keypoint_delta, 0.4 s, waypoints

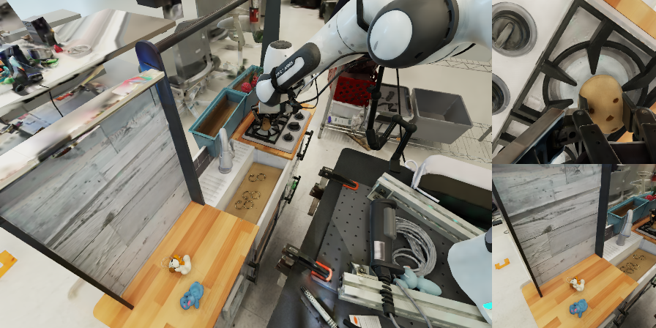R 83 643 819, -7 99 13, -99 -5 -14, 36. Camera 807, 0 74 67, 100 0 0

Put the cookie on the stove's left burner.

R500504501525501503474498496
